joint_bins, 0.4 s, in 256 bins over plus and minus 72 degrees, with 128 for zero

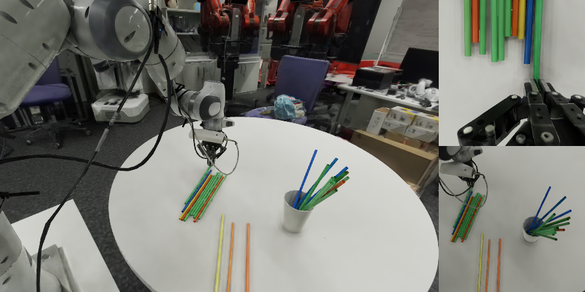R joints 13 48 1 -91 -2 135 -12, 647 158 22, -8 -5 -100, -46 89 0, 6. Camera 132 -418 545, 61 62 -49, 72 -69 2

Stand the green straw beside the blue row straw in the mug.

137 104 112 98 117 151 154 0
